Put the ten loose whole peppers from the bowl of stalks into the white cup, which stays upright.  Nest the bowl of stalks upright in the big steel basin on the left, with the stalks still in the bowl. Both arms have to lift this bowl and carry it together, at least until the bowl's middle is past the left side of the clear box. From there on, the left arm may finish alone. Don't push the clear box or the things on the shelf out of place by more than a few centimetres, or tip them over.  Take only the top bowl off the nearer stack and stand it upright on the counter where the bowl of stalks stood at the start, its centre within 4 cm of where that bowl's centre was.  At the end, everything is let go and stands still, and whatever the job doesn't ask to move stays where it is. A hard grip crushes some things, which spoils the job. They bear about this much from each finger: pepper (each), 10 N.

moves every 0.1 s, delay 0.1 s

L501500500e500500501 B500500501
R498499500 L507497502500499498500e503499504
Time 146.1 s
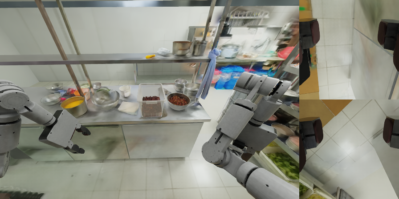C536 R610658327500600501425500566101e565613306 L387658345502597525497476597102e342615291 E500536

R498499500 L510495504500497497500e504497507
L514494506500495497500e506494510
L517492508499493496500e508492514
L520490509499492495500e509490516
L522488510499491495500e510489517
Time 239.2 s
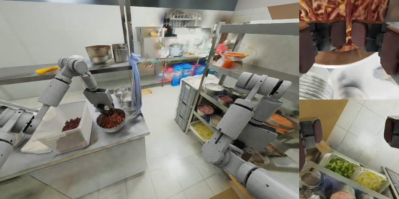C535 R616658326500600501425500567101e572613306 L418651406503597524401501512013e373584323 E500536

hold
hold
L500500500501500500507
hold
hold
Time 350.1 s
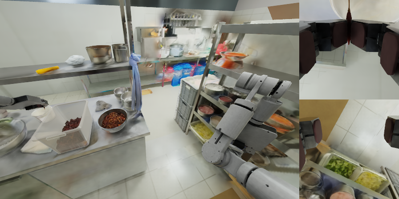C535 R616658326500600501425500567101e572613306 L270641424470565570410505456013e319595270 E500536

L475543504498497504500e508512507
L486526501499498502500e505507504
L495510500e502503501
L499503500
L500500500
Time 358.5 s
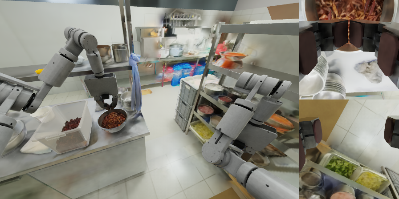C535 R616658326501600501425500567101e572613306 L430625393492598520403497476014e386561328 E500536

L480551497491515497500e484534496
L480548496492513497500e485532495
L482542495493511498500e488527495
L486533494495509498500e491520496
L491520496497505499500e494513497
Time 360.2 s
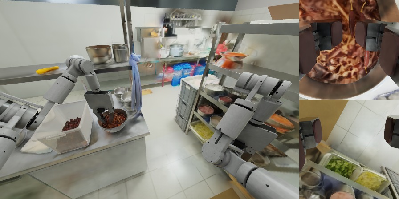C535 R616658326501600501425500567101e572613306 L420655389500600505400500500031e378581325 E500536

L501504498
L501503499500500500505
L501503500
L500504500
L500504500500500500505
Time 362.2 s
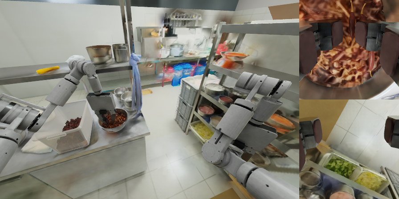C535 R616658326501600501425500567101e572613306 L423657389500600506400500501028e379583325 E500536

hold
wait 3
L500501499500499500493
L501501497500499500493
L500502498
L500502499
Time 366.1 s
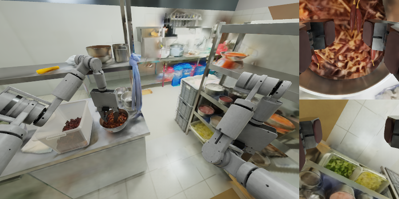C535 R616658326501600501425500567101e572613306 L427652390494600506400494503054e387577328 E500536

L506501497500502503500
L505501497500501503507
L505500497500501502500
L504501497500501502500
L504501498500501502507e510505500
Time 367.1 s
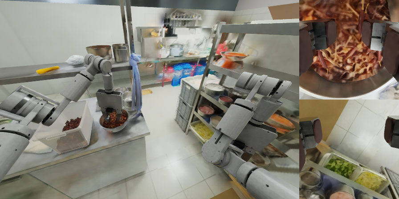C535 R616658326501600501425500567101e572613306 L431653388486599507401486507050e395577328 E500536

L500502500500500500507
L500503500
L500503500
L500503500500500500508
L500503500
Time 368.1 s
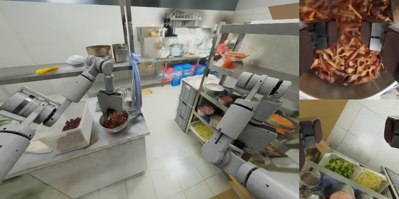C535 R616658326501600501425500567101e572613306 L431654388486599506401485507052e395578328 E500536

hold
hold
L501500500500500500506
L500501500
L500501500
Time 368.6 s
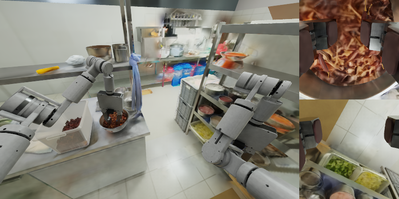C535 R616658326501600501425500567101e572613306 L431655388486599507401485507050e395578328 E500536

hold
hold
hold
hold
hold
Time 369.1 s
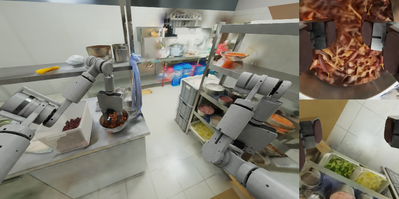C535 R616658326501600501425500567101e572613306 L431655388486599507401485507051e395578328 E500536

L500500500500500500506
hold
hold
L500500500500500500506
hold
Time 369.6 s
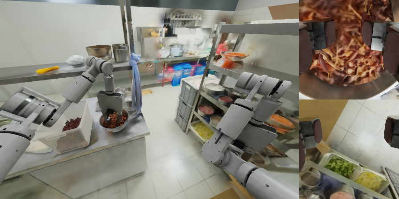C535 R616658326501600501425500567101e572613306 L431655388486599507401485507054e395578328 E500536

hold
L500500500500500500507
hold
hold
L500500500500500500508
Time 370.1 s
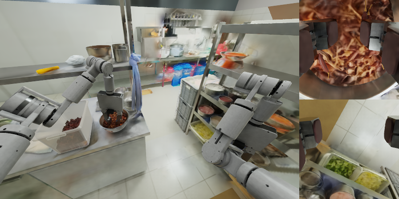C535 R616658326501600501425500567101e572613306 L431655388486599507401485507051e395578328 E500536

hold
hold
L500500500500500500507
hold
hold
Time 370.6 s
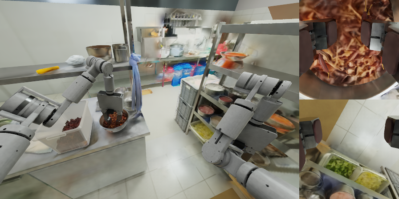C535 R616658326501600501425500567101e572613306 L431655388486599507401485507049e395578328 E500536

L500500500500500500507
hold
hold
L500500500500500500506
hold
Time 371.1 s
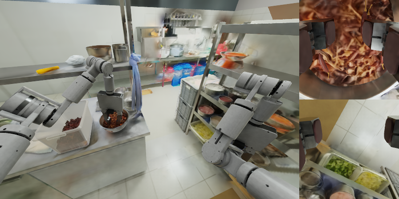C535 R616658326501600501425500567101e572613306 L431655388486599507401485507052e395578328 E500536

hold
L500500500500500500505
hold
hold
hold
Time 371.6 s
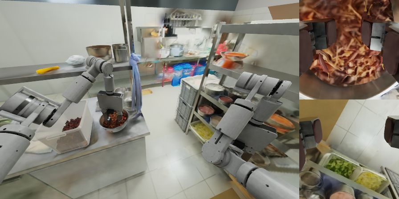C535 R616658326501600501425500567101e572613306 L431655388486599507401485507053e395578328 E500536

hold
hold
hold
hold
L500501500500500500506
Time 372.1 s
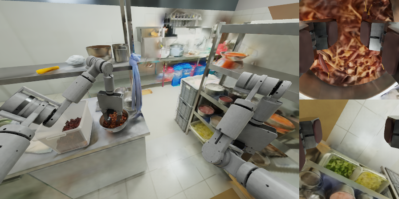C535 R616658326501600501425500567101e572613306 L431655388486599507401485507050e395578328 E500536

hold
hold
L500500500500500500506
hold
hold
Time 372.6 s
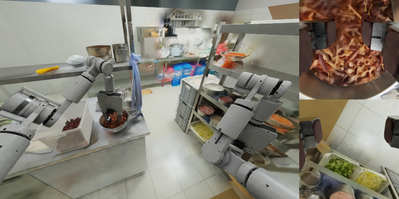C535 R616658326501600501425500567101e572613306 L431655388486599507401485507050e395578328 E500536

L500500500500500500507
hold
hold
L500500500500500500507
hold
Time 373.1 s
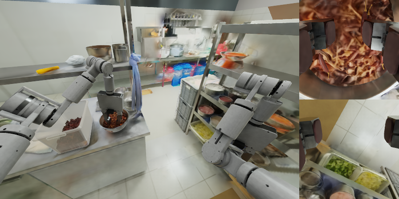C535 R616658326501600501425500567101e572613306 L431655388486599507401485507053e395578328 E500536

hold
L500500500500500500509
hold
L498501500
L496501501500500500507
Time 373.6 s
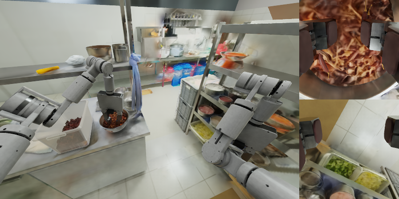C535 R616658326501600501425500567101e572613306 L431655388486599507401485507052e395579328 E500536

L497503501
L499504500
L500504499500500500505
L500503500
L502502500500500501496
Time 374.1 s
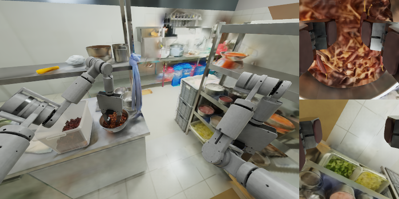C535 R616658326501600501425500567101e572613306 L430656388486599507401485507051e394579328 E500536

L504501500500500503493
L505501500500500504500
L505502499501500504493
L505502499501500504485
L505502500500500505500e520502499
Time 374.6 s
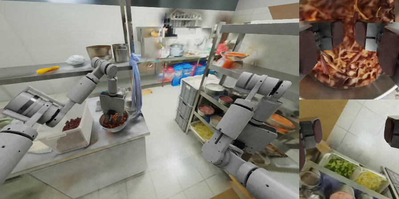C535 R616658326501600501425500567101e572613306 L432657388480598507402479506028e399579328 E500536

L504501500500500503505e515503499
L503501499
L500496499
L500491499
L497490502499500493494
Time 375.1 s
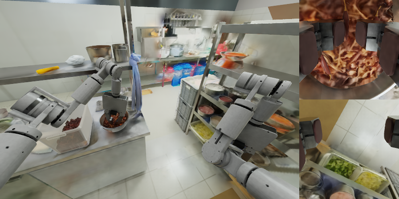C535 R616658326501600501425500567101e572613306 L432657388476597508403475506027e402579328 E500536

L493491505499500486500
L490492506499499483496
L490493505499499483495
L493497503499500490500
L496500501
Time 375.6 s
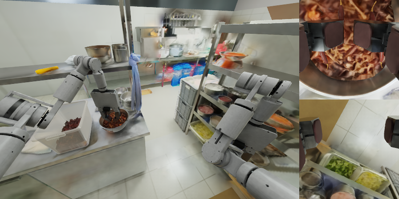C535 R616658326501600501425500566101e572613306 L429652390499600506400499506010e388580327 E500536

L500500500500500500509
hold
hold
hold
L500500500500500500506
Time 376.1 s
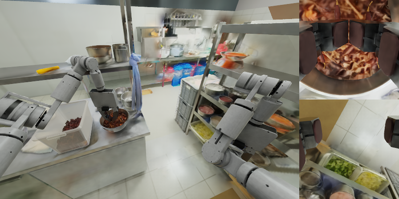C535 R616658326501600501425500567101e572613306 L429652390501600506400501506014e386581327 E500536

hold
hold
hold
hold
L503501498500500500514
L506502497500500500514
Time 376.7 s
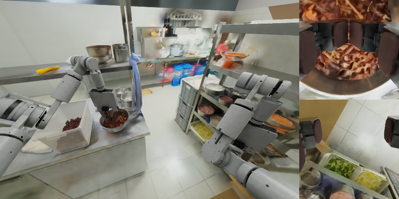C535 R616658326501600501425500567101e572613306 L429652390501600506400501506019e386581327 E500536

L507503496
L506503497
L505502497
L504502497
L504502498500499500500
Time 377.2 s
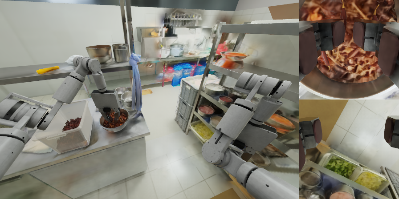C535 R616658326501600501425500567101e572613306 L431653389500600506400500506027e387582327 E500536

L504502498
L504502498
L503501498500500500506
L502501498
L502501499
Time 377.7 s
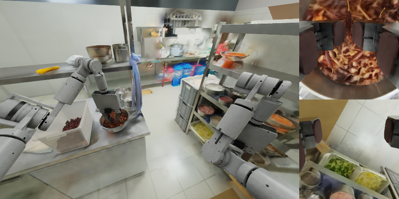C535 R616658326501600501425500567101e572613306 L433654388501600506400500505023e388583327 E500536

L501502499500500500506
L500502500
L500503500
L500503500500500500507
L500503500
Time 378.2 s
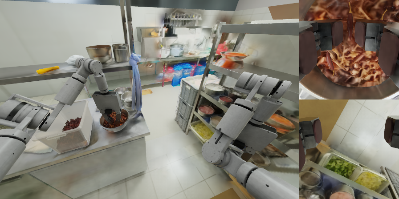C535 R616658326501600501425500567101e572613306 L434655387501600506400500506027e388584327 E500536

L500503500
L500503500500500500507
L500502500
L500502499
L500503500500500500505
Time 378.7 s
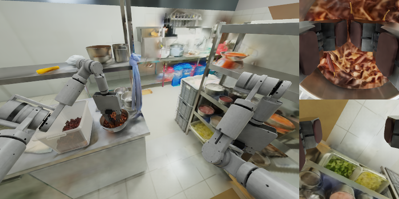C535 R616658326501600501425500567101e572613306 L434656387501600506400500506024e388584326 E500536

L500503500
hold
L499501500500500500505
hold
hold
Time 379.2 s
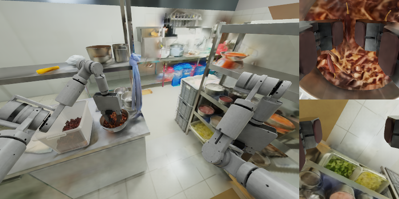C535 R616658326501600501425500567101e572613306 L435657387501600506400500506025e388585326 E500536

hold
hold
hold
hold
L500500500500500500505
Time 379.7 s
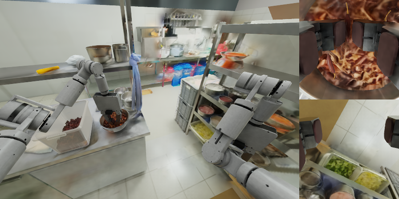C535 R616658326501600501425500567101e572613306 L434657387501600506400501506026e388585326 E500536

hold
hold
L500500500500500500506
hold
hold
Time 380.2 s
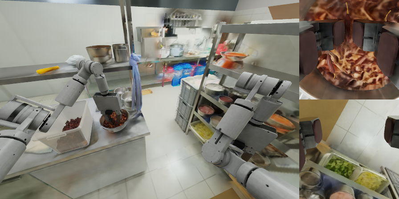C535 R616658326501600501425500567101e572613306 L434657387501600506400501506022e388585326 E500536

L500500500500500500508
hold
hold
L500500500500500500506
hold
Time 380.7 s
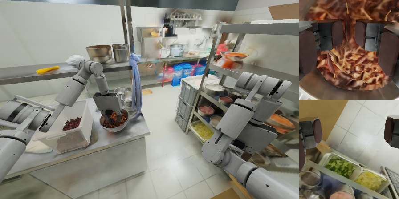C535 R616658326501600501425500567101e572613306 L434657387501600506400501506028e388585326 E500536

hold
L500500500500500500506
hold
hold
hold
